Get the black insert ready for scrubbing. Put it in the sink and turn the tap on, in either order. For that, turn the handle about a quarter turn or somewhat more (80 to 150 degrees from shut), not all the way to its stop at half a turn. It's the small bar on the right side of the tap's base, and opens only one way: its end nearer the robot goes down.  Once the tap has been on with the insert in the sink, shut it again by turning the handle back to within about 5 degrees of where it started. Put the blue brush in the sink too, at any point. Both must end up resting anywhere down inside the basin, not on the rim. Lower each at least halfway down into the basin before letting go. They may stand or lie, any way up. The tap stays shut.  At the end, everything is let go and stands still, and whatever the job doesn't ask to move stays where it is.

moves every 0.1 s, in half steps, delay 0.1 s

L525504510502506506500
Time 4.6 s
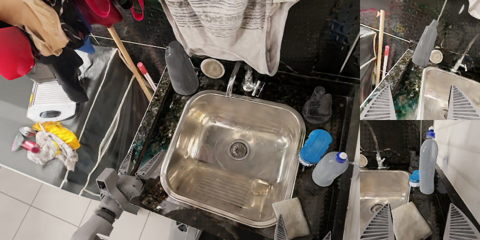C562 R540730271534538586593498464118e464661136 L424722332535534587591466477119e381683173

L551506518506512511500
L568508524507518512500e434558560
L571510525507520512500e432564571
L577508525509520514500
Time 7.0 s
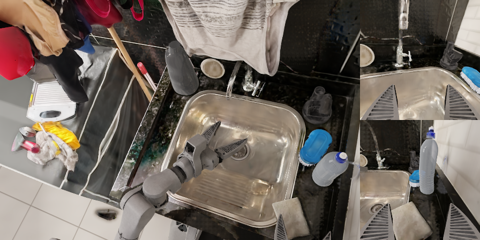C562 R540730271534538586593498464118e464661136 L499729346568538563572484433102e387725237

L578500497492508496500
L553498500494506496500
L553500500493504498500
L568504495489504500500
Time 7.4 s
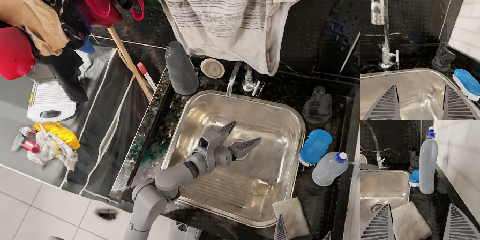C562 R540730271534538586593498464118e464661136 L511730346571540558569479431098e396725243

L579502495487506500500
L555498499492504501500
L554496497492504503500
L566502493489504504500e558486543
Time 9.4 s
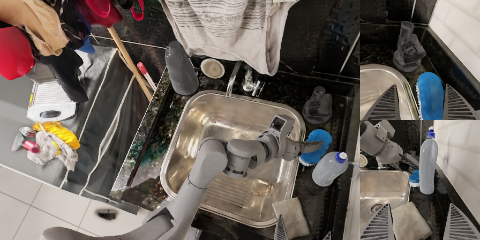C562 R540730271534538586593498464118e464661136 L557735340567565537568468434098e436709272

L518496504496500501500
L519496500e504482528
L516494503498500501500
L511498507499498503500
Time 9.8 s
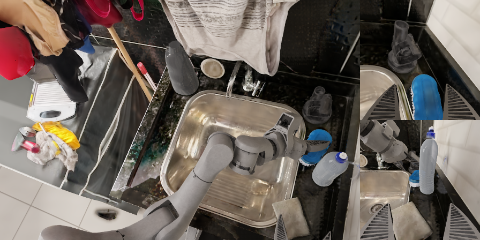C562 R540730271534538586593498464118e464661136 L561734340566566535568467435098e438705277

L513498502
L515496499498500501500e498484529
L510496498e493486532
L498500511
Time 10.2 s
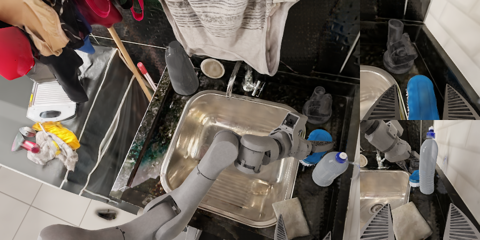C562 R540730271534538586593498464118e464661136 L564734339566567534568466435098e438703280

L499500509
hold
hold
hold
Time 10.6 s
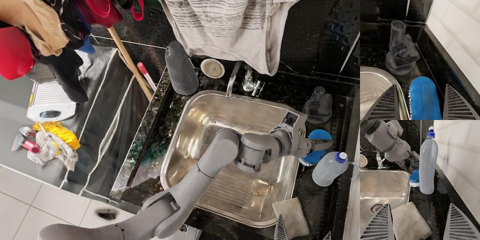C562 R540730271534538586593498464118e464661136 L564734340565568535569467435098e438701283

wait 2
L513508502496500508500
L527516503497500516500
L534516505498500518500
L532516507497500516500
L519520512498500513500
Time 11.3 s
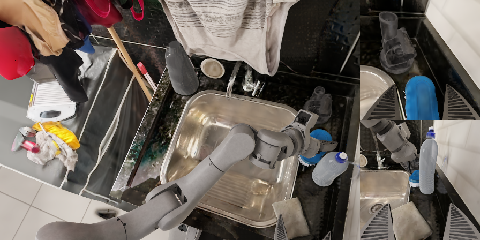C562 R540730271534538586593498464118e464661136 L568739340558575532572472436098e443693288

L509520514501500508500
L506522506499502504500
L503522503e497474522
L500514506501500502495e496478523
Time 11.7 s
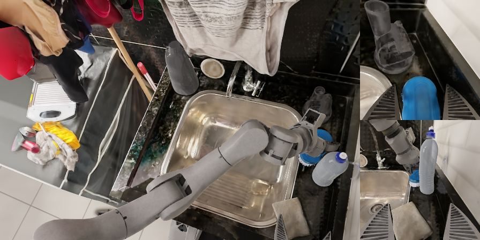C562 R540730271534538586593498464118e464661136 L571744341554578531573475436098e446685293

L492506518501496502495
L495500510501498502490
L501502502500500500490
L500502500500500500490
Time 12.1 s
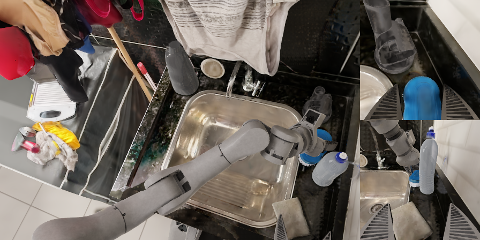C562 R540730271534538586593498464118e464661136 L571746341553579531573476436086e445682296

L502500499500500500490
L500500500500500500490e496494508
L500500500500500500490
L496500508503498501490
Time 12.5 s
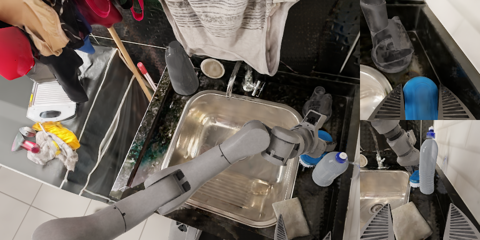C562 R540730271534538586593498464118e464661136 L571746340554579530572475436073e445682296

L499500503500500500490
L500500500500500500495
L501500497500500500495
L495484498501500497495
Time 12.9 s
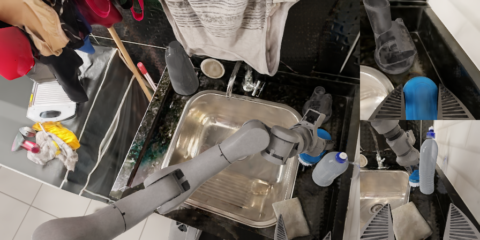C562 R540730271534538586593498464118e464661136 L571746342553579531573476436070e445682296

L491466499502500493505
L477468500504500492500
L466482500502498493500
L467492497501498496500
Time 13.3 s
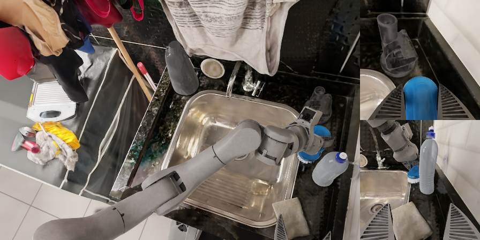C562 R540730271534538586593498464118e464661136 L568739342557575534573474436070e441687296

L478498497501500497500e471518508
L482498496e471512513
L477498508501498497500
L482498502e482522492
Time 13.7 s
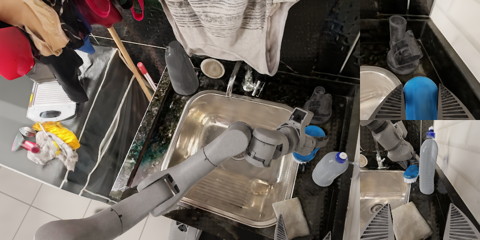C562 R540730271534538586593498464118e464661136 L564737342558574534572472437070e436692295

L485502499501500497500
L490500495e487516494
L488500496
L485500499502500499500
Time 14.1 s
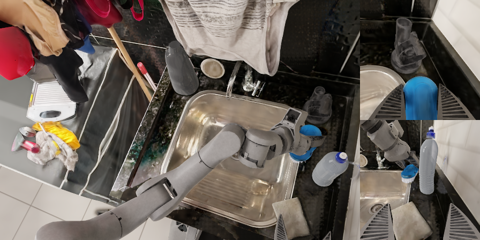C562 R540730271534538586593498464118e464661136 L561737343559572535572471437070e434696293

L490500495e490512495
L495502498
hold
hold
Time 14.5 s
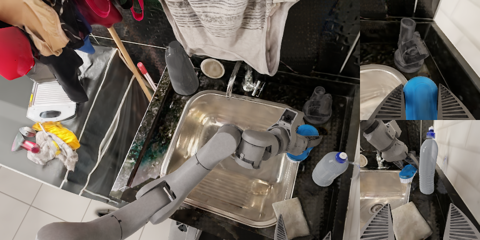C562 R540730271534538586593498464118e464661136 L559737343560572536572471437070e433699291

hold
L482504498502500499500
L466508500501498497500
L444516499503494497500
Re517498489 L431520497503492497500
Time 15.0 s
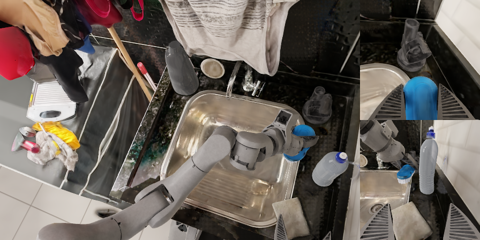C562 R540730271534538586593498464118e464661135 L555736343561570538573471438070e431703288

R492496520500496500493e524516489 L427524492501492496500
R482494538502494499493 L423526494502492495500
R488492536502494499500 L442522498501494497500
R483490547503492501491 L443524501502494499500
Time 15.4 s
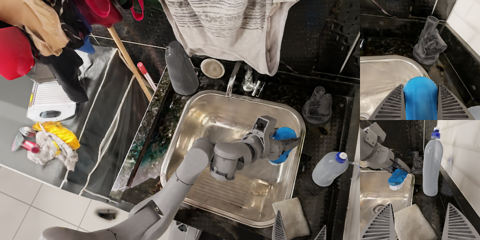C562 R538730275532538587594498466111e467664135 L541739343561567543575470441070e422713278

R477488561504490501491 L437522503502494499500
R478486557504492501500 L446522503501494497500
R479486559504492499492 L446528504499494498500
R476486564504490499492 L440532511498492501500
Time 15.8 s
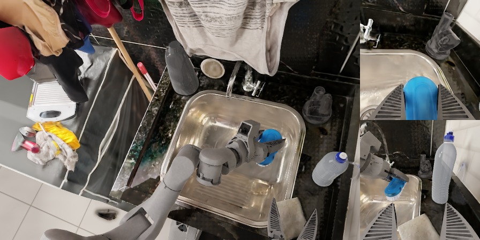C562 R534729284527536589596500472100e471675137 L530743344560566546577470444070e413718274

R483486553504492499500 L449528512498494501500
R487486552502494499492 L455530512498494501500
R487490558503494501492 L451538518497492503500
R492488550 L459532517497494503500
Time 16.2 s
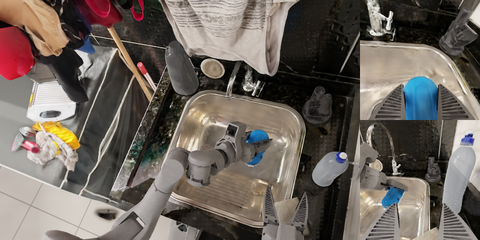C562 R530727295522535591597500477088e476687141 L520749347556567548580470448070e406720271

R494488549504496499494 L461536521497494503500
R496494553502496499494 L456544526495492504500e486504490
R499496545 L464540524495494504500e492504490
R504494547 L468540518495496504500
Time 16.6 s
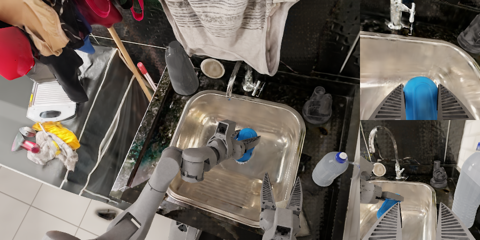C562 R529726303519534592598501479079e479698148 L512755352553569549583471452070e402721270

R504496554 L463546522496494506500
R506494547501500497500 L463540522496494506500
R509494548 L464538524496494506500
R511498555502502499500 L460544529496494506500
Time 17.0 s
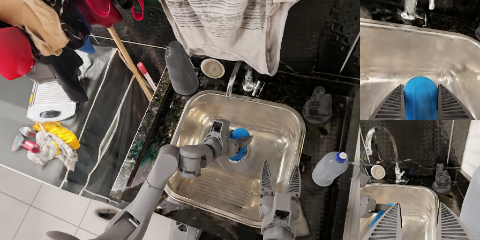C562 R529725314519533592598501480079e483709160 L504765356548573548586473457070e400721270

R511498549 L466536525495494504500
R517498553502502499495 L465536527495492504500
R521500563501504497495 L462544531496492506500
R518496551 L469534526498494505500
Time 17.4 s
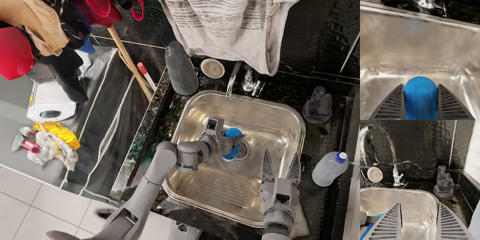C562 R531725324519532593598501479076e486716172 L497773361543577548589474461070e398720272

R519494553502504499500 L477528519
R524498561500506500500 L481530518498498501500
R523498558500506500500 L480530516
R529494557501510497495 L488528513
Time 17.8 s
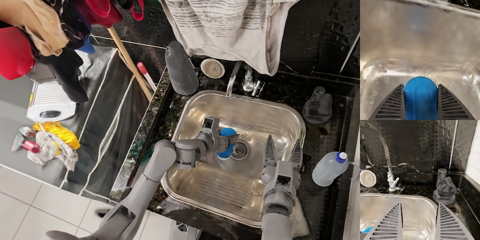C562 R535725335522532592597501476075e488721186 L492780364541578547590475464070e395719273

R537496561499512498495 L491530512501498502500
R534494560500512500500 L493532509
R544490556500516500500 L495530508
R551492554500520500500 L495530508
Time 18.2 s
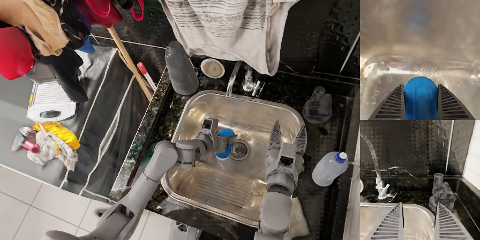C562 R541724346530532590595501468070e488723200 L491786366540579547590476464070e393719274

R553490553500522500500 L494530506
R532492535500514500500 L498520505
R527490528500514500500 L498514505
R535494526498516501500 L499514503
